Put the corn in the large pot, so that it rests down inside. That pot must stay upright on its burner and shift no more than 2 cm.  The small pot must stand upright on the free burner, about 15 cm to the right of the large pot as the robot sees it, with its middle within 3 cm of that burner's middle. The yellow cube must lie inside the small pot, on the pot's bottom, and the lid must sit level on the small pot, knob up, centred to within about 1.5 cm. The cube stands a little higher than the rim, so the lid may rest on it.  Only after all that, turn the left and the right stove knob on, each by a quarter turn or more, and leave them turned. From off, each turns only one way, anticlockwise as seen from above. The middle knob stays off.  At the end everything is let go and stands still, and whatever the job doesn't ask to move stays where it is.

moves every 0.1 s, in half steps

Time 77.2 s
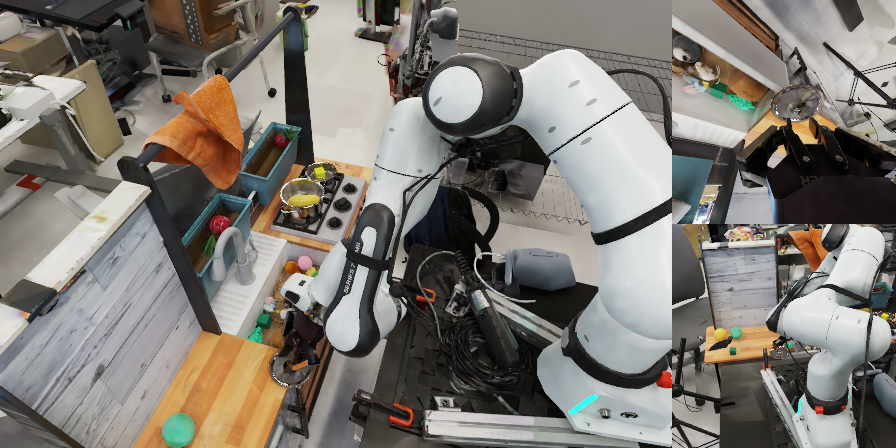C545 R467717364456587479538497407038e547573394

R500522509507496501500
R500516509507496501500
R500512509507496501500
R502510508507496501500
R503508510507496501500
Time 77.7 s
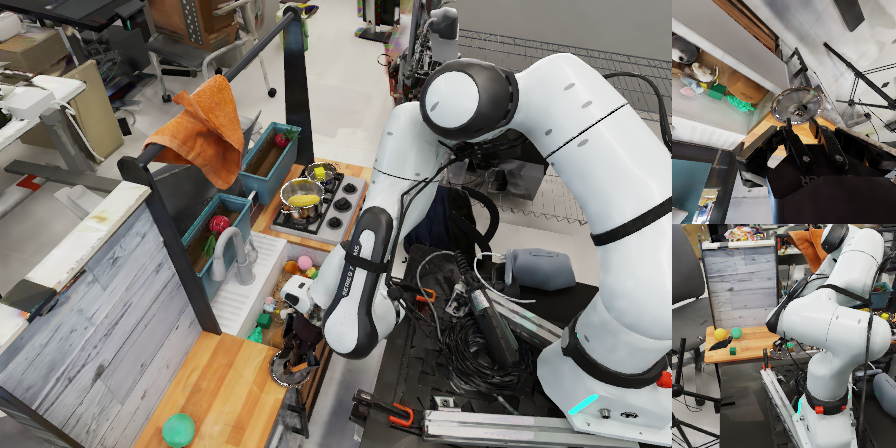C545 R467719364456587479538497407038e546574394

R503508510507496501500
R502508508505498502500
R502504504
hold
hold
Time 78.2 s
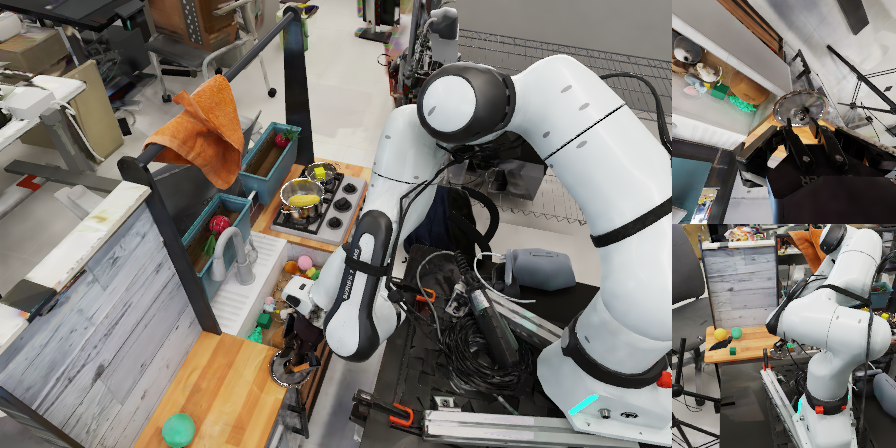C545 R467720365456588481539500408038e545575393

hold
hold
hold
R500500500500500500462
R500500500500500500462
R503490501500500500465
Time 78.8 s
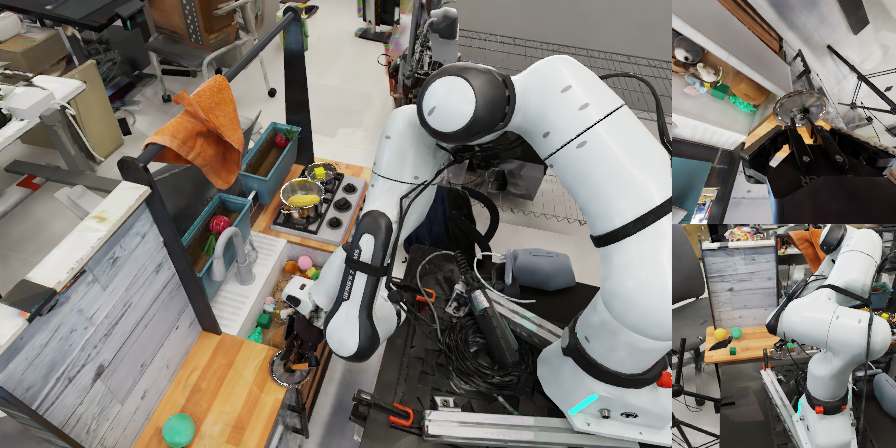C545 R467720365456588481539500408020e545575393

R506482499500500500475
R511458499500500500484
R514436497500500500484
R515400494499500498484
R515372494
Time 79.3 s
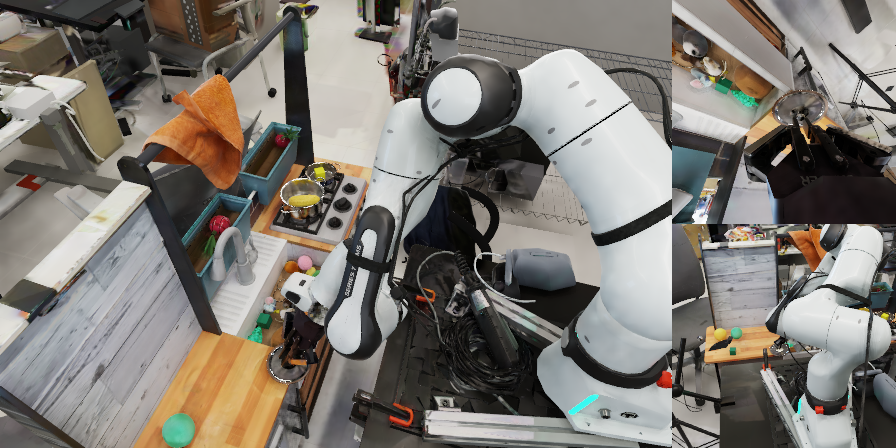C545 R466714365454587482540502408016e546571393

R518390495
R527422495496502493490
R531456495495502491490
R530478493494502492490
R525486492494504492490
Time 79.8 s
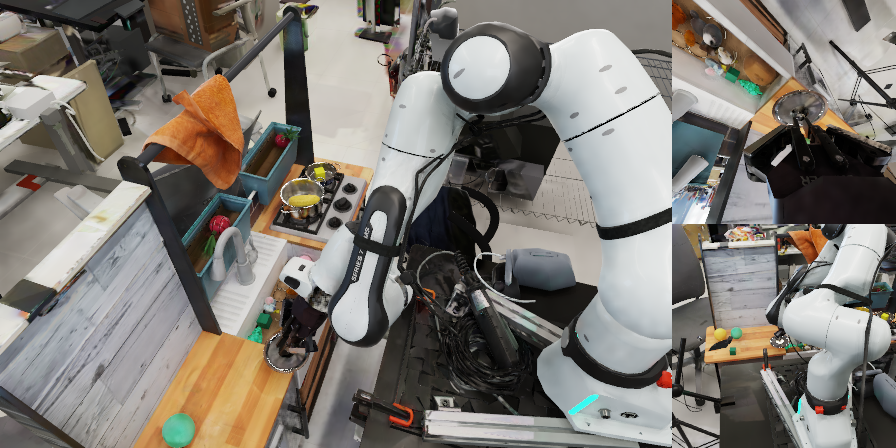C545 R467704365453587483540503408016e550561391

R520486492494504492490
R515484494495502494490
R507484496
R504490500
R503496501
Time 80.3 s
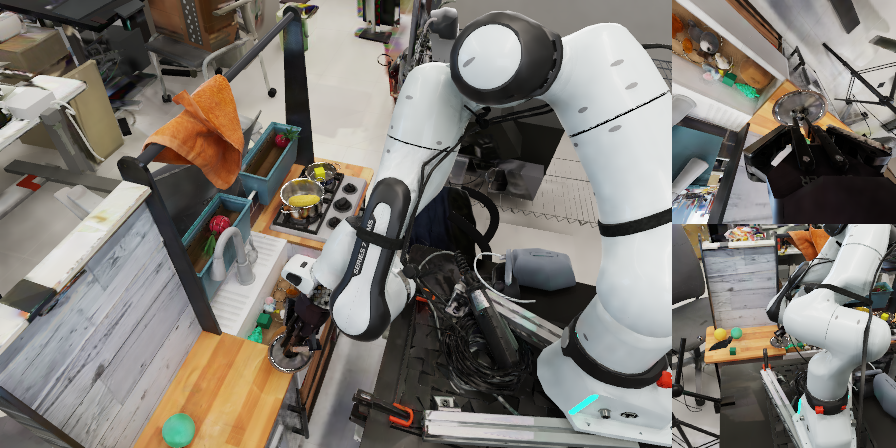C545 R469702365456588481539500408016e552558391

hold
R497504499
R496504500
R496504500
R496504500
R496504500
R496504500
R496504500
R496504500
R496508513502504499490e495504498
R501516551502516495490e494504496
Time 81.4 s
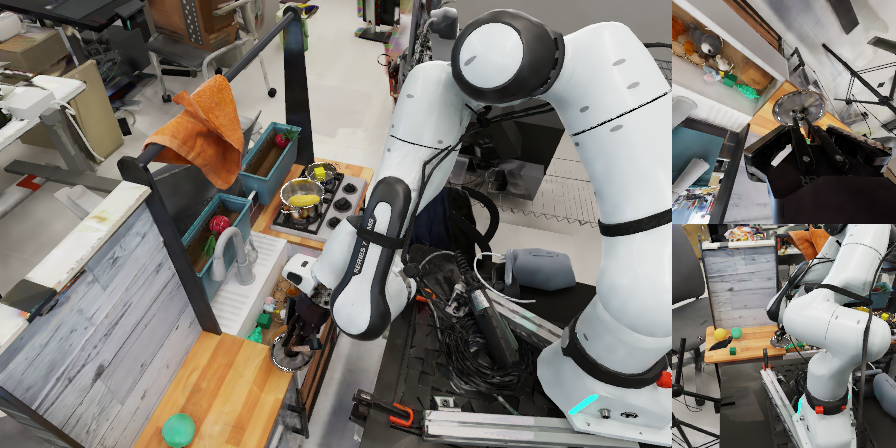C545 R470702365456588481538499407016e552558391

R507526606505530488490e493502495
R517534669507548483490e491498491
R527532724510564479490e491494487
R538518762512576480490e488488481
R545492785511586483490e487482475
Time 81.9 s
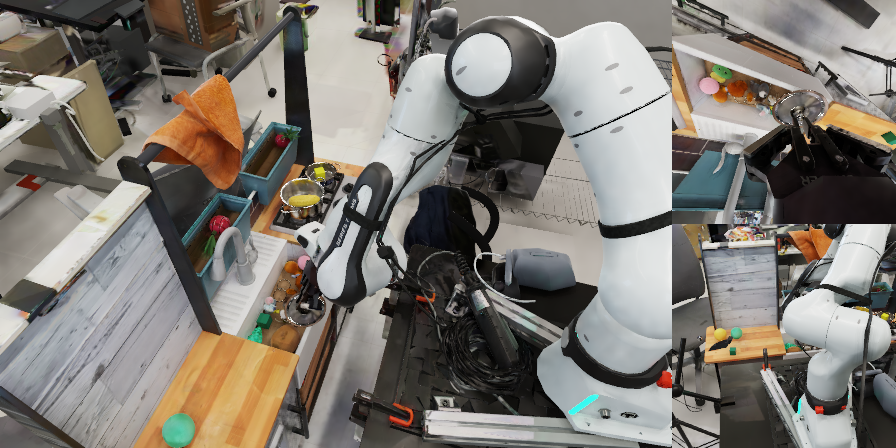C545 R475708401462593500502501400016e552558391

R550464789511592490490e488478472
R532462697507566496490e490482476
R532446688507566501490e490482476
R536432688505568506490e487482475
R544416709505576511490e486482473
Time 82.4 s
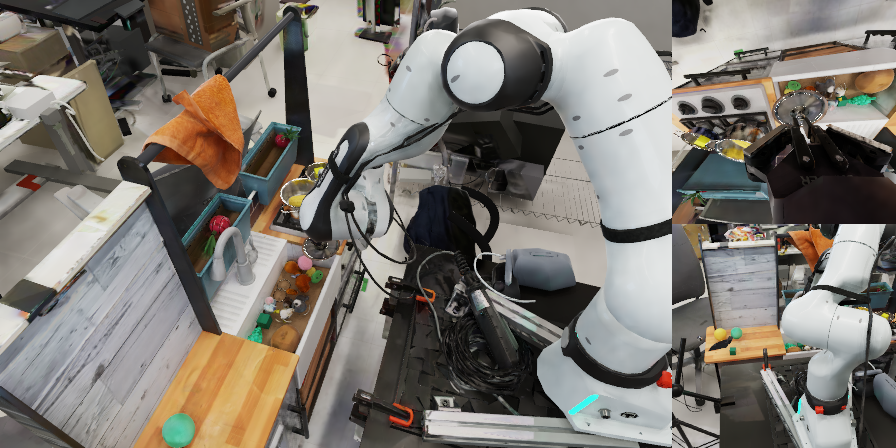C545 R484700445469592522452505412016e551555389

R541400706506574517490e493482477
R533400679506562520490e495484482
R525414636505550518490e497488486
R515442587502534513490e495494489
R509472545501518506490e493498490
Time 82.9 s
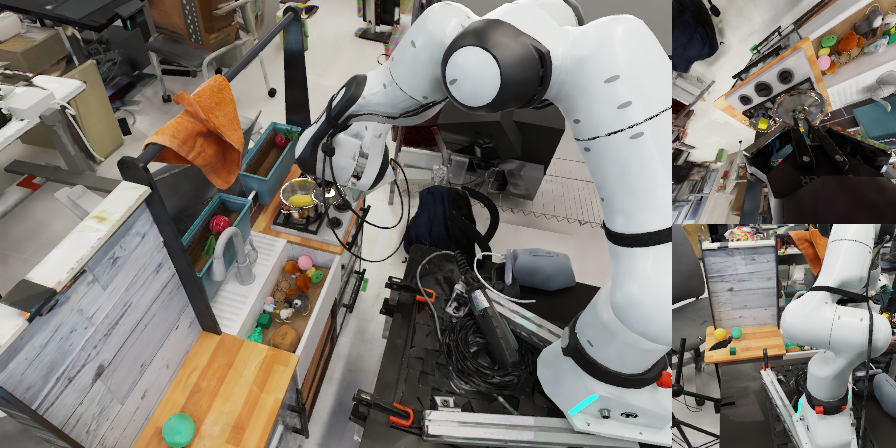C545 R489683474469588536424500435016e552552386

R508492516501508502490
R507502505
R509504504
R513504507
R514504509
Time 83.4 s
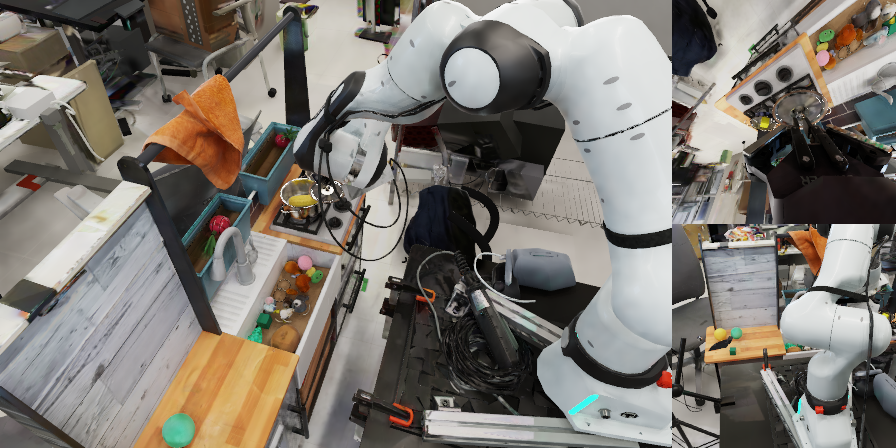C545 R488682474468588536422498437016e551552386

R511504508
R507504505
R504504503
R502504499
R500504500
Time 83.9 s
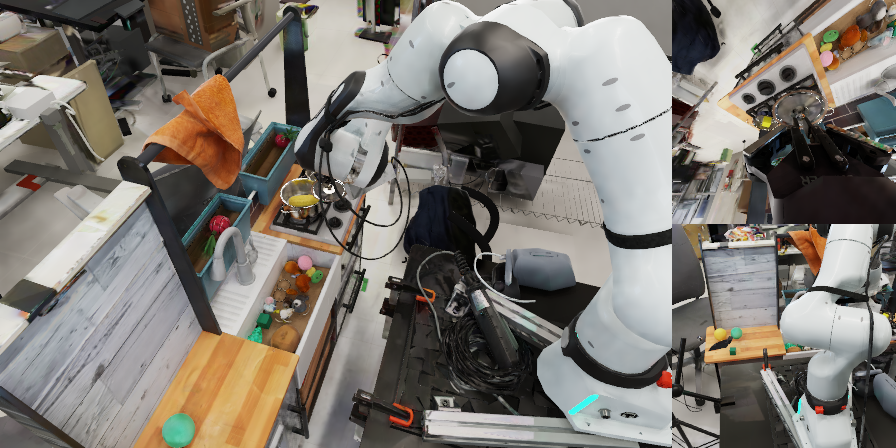C545 R489682475469588537423500436016e551552386

R500504500
hold
hold
hold
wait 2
R496502531500504500490
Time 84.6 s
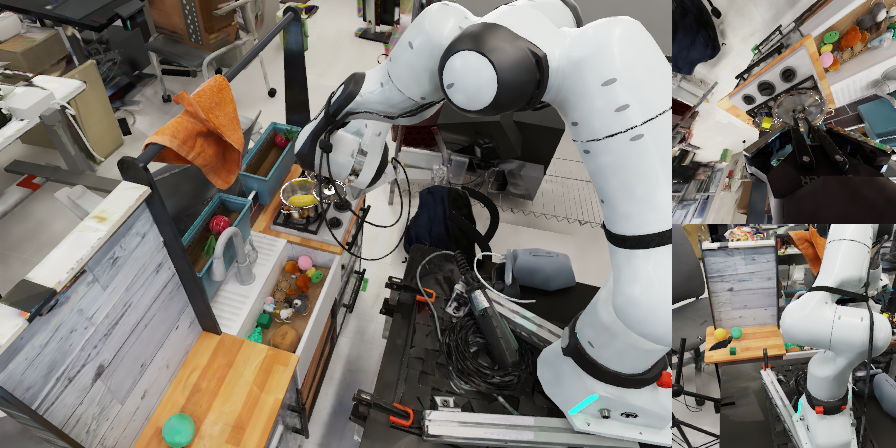C545 R490683475469588537423500436016e550553386

R494506562
R488510582500508500490
R485516593500510500490
R481520599500510500490
R480524598500510500490
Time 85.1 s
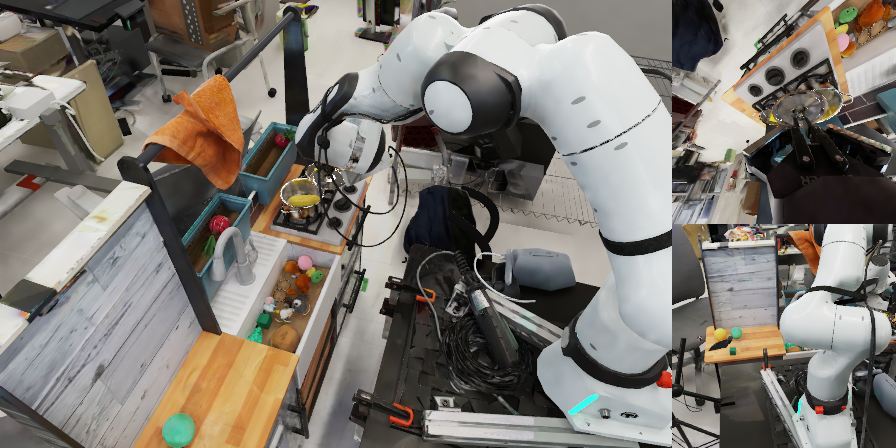C545 R489683489471588538421500439016e547559387

R481526599500510500490
R483526603500510500490
R484526600500510500490
R483526603502510499490
R484528605502510499490
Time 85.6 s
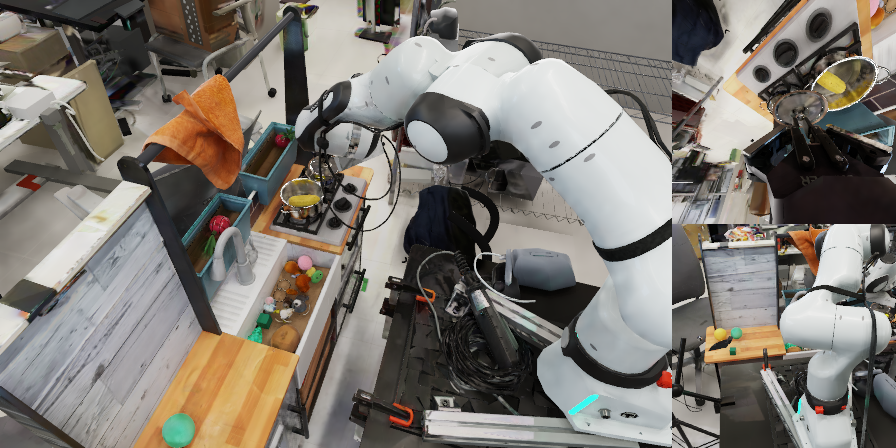C545 R486684506472588539418500442016e544572391

R487528601500510500490
R489532598500508500490
R493536596500508500490
R497542582500506500490
R500546570
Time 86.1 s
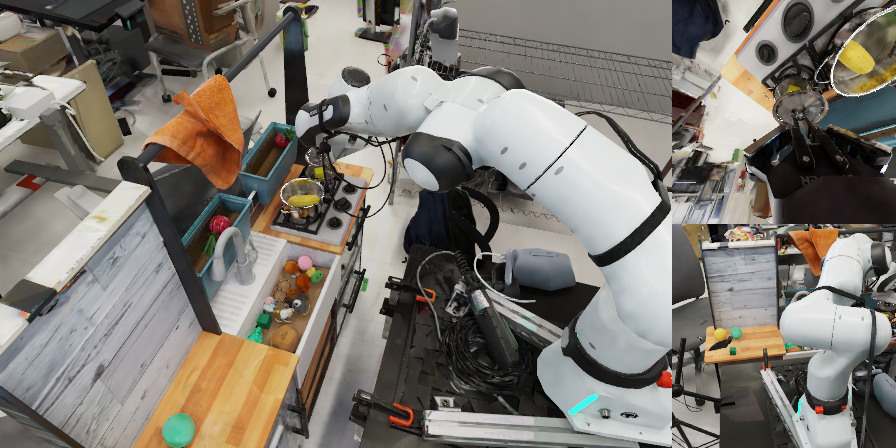C545 R483688519473588540417500444016e546589396

R502556548
R504560534
R507556523500506500490
R510544520500506500490
R514534518500506500490
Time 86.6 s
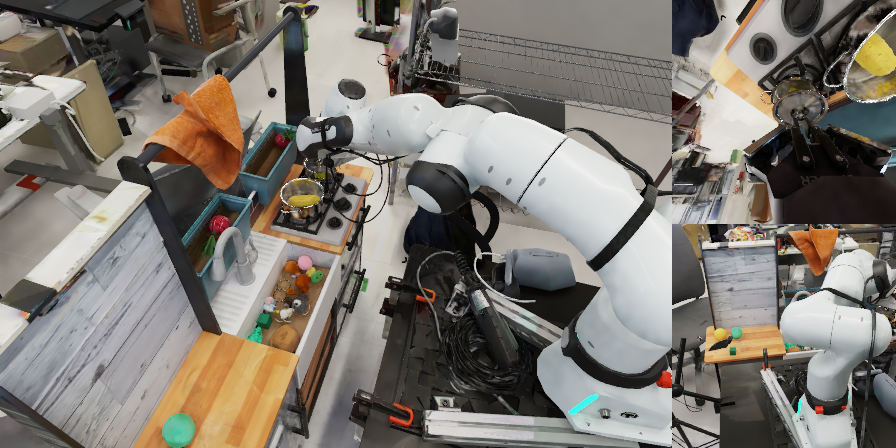C545 R480697522473588540418500443016e549602399

R516528519500508500490
R520524517500508500490
R523524518498508501490
R524522517497508499490
R524522517497508499490
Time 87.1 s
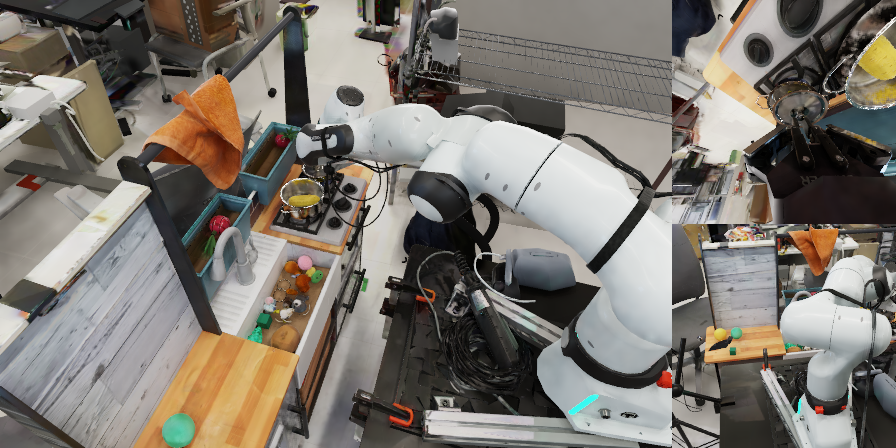C545 R479700521472588540418500443016e550607399

R524522517499508498490
R524518517500508500514
R527514518500508500514
R528508519500508500514
R529504521500508500507
